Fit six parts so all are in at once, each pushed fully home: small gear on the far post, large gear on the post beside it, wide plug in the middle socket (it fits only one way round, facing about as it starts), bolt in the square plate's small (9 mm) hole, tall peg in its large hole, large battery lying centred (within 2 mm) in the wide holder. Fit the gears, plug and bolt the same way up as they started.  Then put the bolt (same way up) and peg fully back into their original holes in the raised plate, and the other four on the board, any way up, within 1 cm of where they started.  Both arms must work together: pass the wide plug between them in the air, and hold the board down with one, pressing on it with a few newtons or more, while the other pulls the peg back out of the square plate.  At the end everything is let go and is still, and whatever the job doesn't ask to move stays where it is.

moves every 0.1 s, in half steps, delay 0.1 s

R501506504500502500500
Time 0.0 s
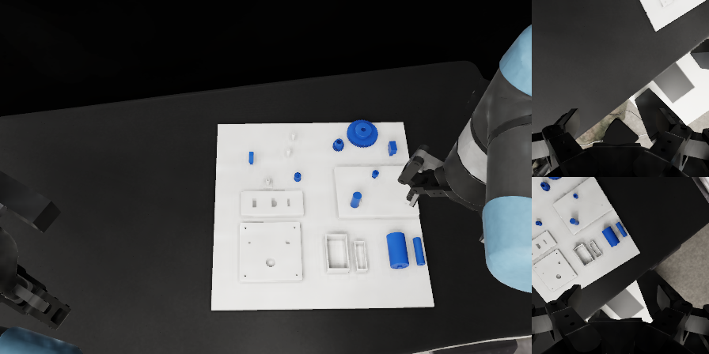C561 R557649317502600502585499448085 L434649293502600501586499449085

R504520515500510500500
R505544529500520500500
R507570542500532502500
R508592550500540502500
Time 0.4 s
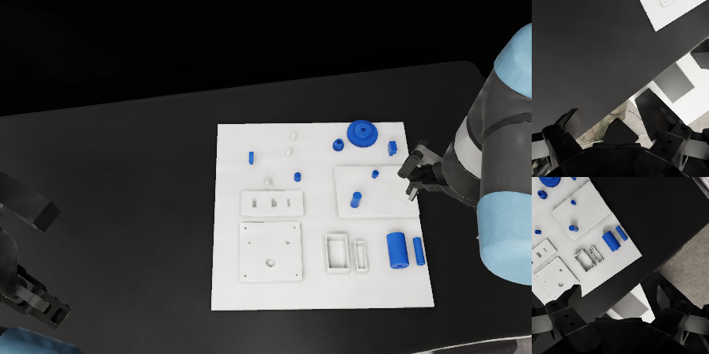C561 R558655322503600502579499439085 L434649293502600501586499449085

R510608550497548504500
R508622548498552502500
R505630541498556502500
R503634533498558502500
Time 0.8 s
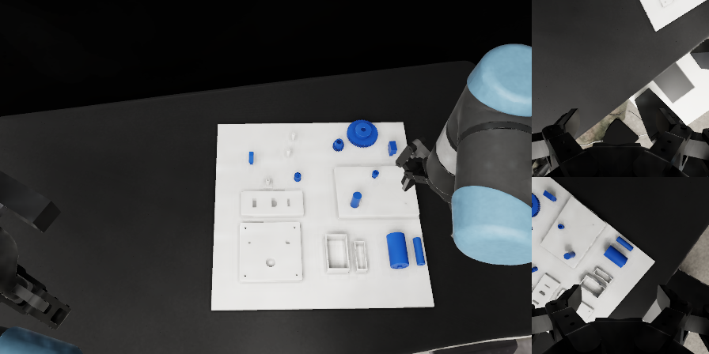C561 R560676332502600502555500417085 L434649293502600501586499449085

R503632521497558504500
R500628510497556504500
R498618502498552502500
R495604493498546502500
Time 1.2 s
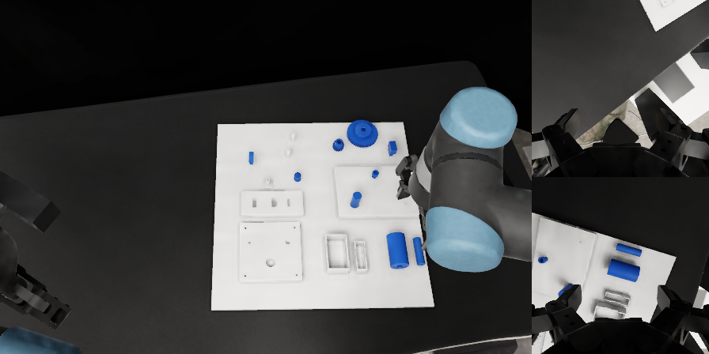C561 R560698336500600501522501402085 L434649293502600501586499449085

R496584489498538502500
R496564487498528502500
R496540489498518500500
R497520491498508500500
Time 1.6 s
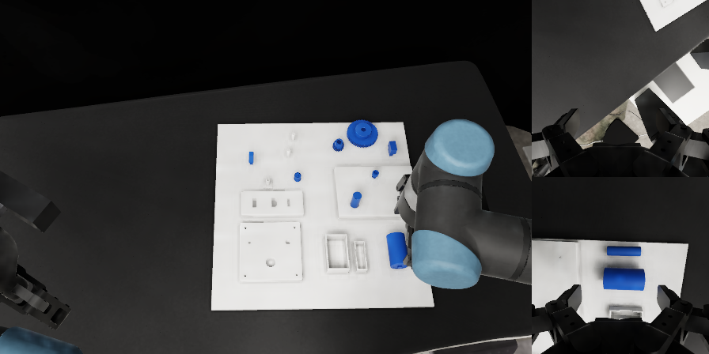C561 R560710335500600500502500400085 L434649293502600501586499449085

R497508493
R499506494
R499506494
R499506494
R499504494
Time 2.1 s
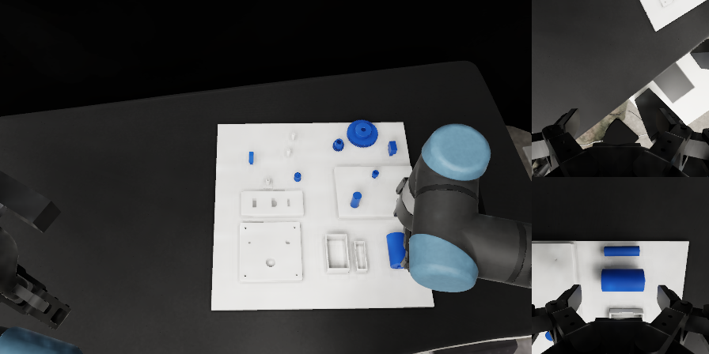C561 R560711334500600500502500400085 L434649293502600501586499449085

R499502496
hold
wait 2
R500510498500500500491
R501520496500498500491
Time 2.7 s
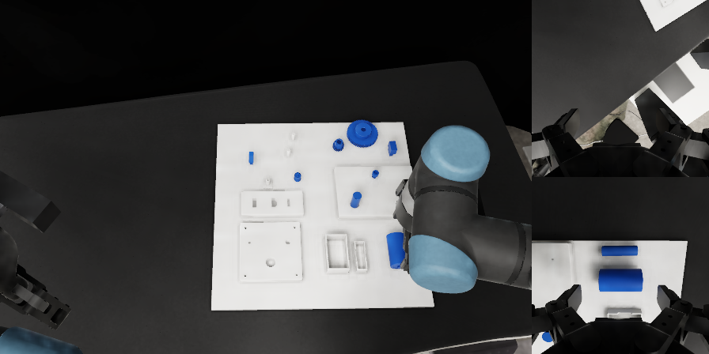C561 R559712334500600500501500400084 L434649293502600501586499449085

R501526496500498500492
R500524498
R500516500
R500512502
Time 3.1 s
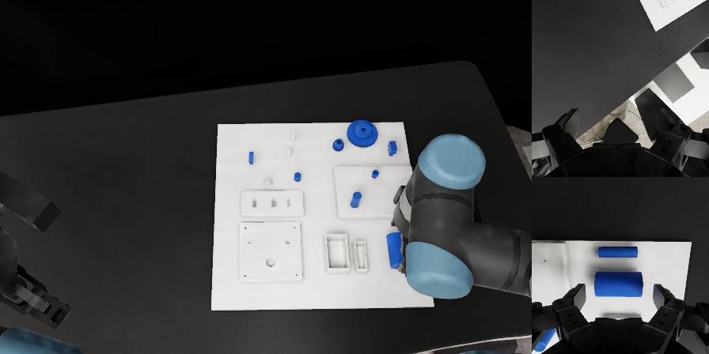C561 R559716333500600500502500400076 L434649293502600501586499449085

R500508502
R500508500
R500506500
hold
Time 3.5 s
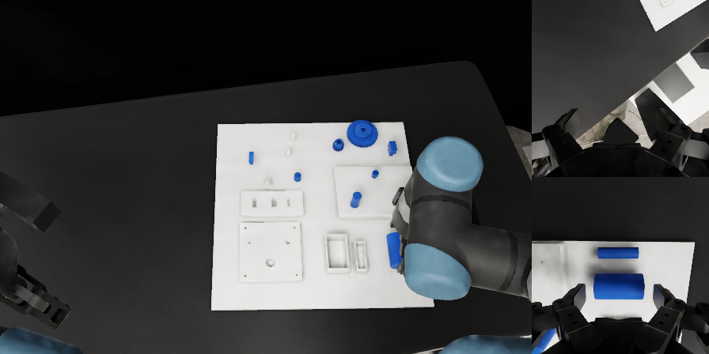C561 R559717333500600500502500400076 L434649293502600501586499449085

hold
R500498500500500500460
R500496500500500500460
R500494500500500500460
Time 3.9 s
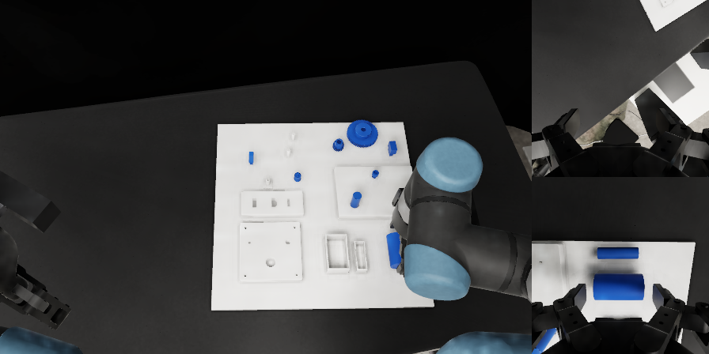C561 R559717333500600499502499400060 L434649293502600501586499449085

R500494502500500500460
R500496502500500500460
R501496504502500500460
R501492504502500500460
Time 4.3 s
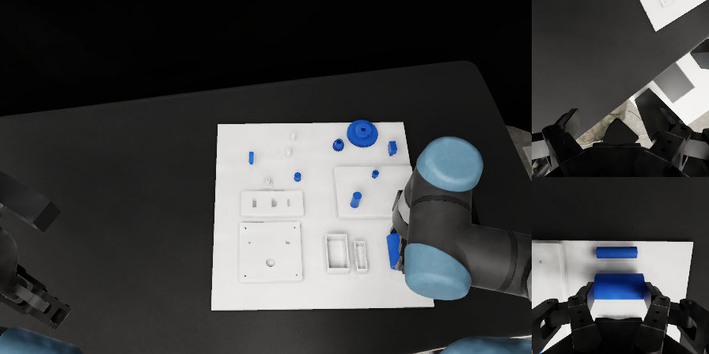C561 R559717333500600499502499400054 L434649293502600501586499449085

R502488502
R500486500
R500484502
R491470503
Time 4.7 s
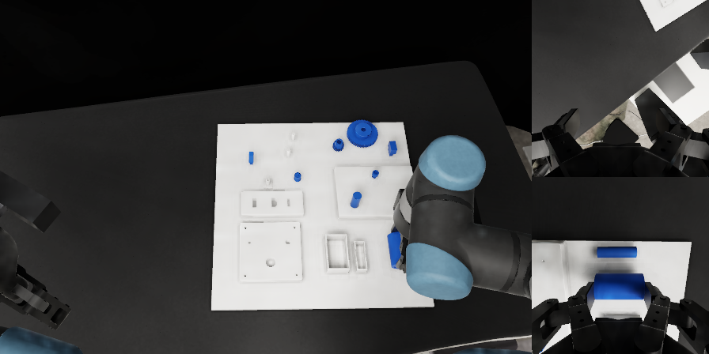C561 R559715333500600499502499400054 L434649293502600501586499449085

R485458504
R487466504
R495484503
hold
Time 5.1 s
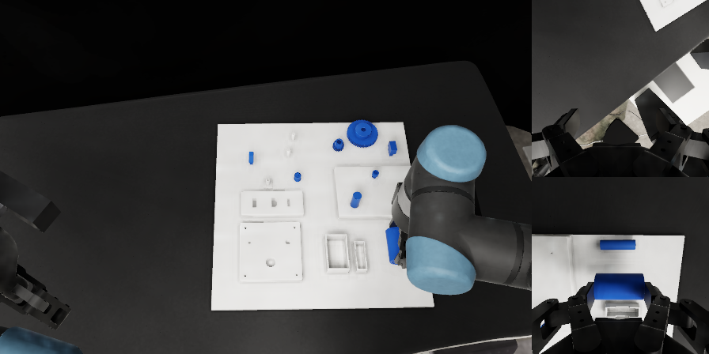C561 R558710333500600499502499400054 L434649293502600501586499449085

hold
R469498505
R402500506
R340502502
R351504496
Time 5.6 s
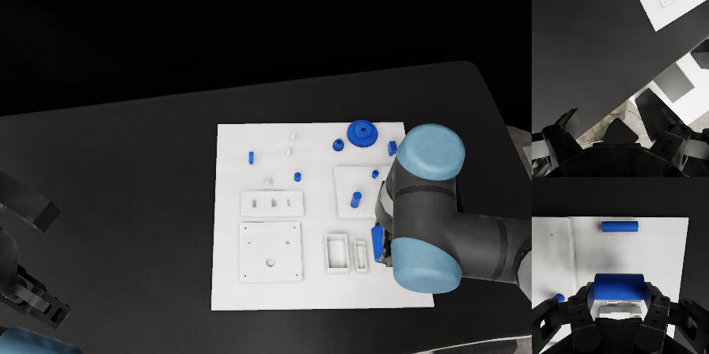C561 R543710334500600500502500400054 L434649293502600501586499449085

R420502495
R478500498
hold
hold
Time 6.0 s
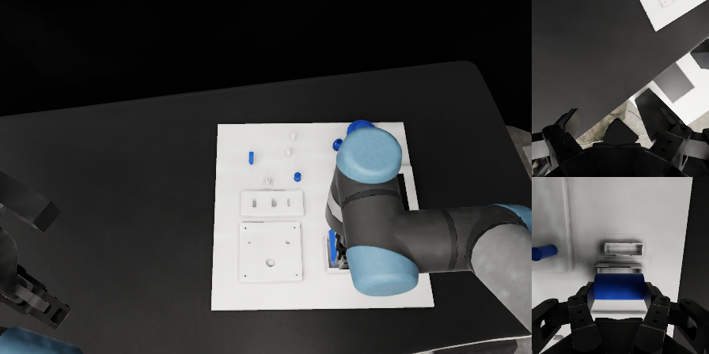C561 R532710333500600500502500400054 L434649293502600501586499449085

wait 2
R500502502500502500490
R500504500
R502506500
R502506500
R500508500
R500506498
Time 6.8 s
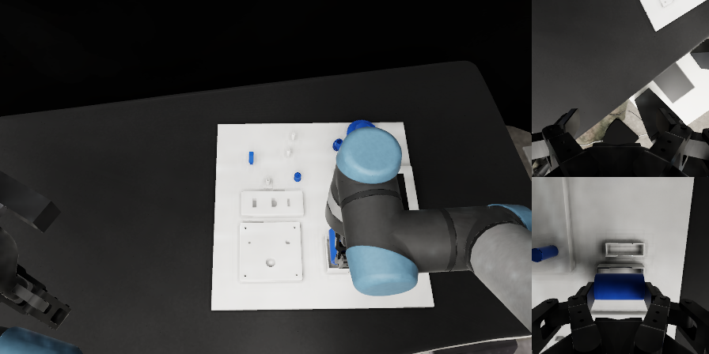C561 R533711333500600500501500400054 L434649293502600501586499449085

R501506496
R501508496
R501508496
R500508498
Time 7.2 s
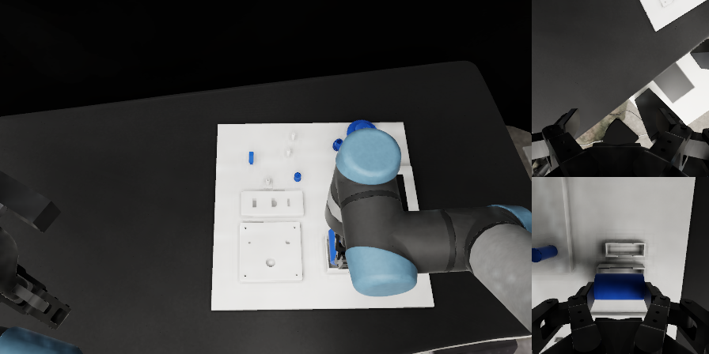C561 R533712333500600500501500400054 L434649293502600501586499449085

R501508496
R501510496
R501510496
R500510498
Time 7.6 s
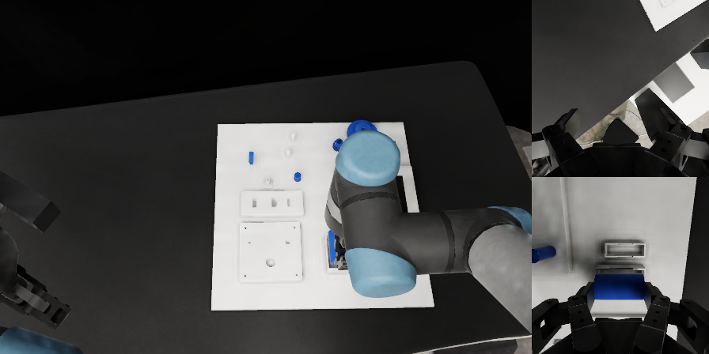C561 R533713333500600500501500400054 L434649293502600501586499449085

R500508498
R500508498
R500508498
R500510498
